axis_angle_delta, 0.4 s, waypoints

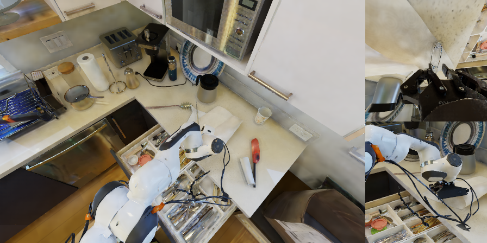R 746 134 42, 24 55 -80, -91 41 1, 37. Camera 329 -133 991, 41 35 -84, 65 -76 0

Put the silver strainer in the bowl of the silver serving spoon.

position: 0.2 0.1 -2.3; rotation: 0.74 -0.28 0.61 0.3; gripper: 3.7
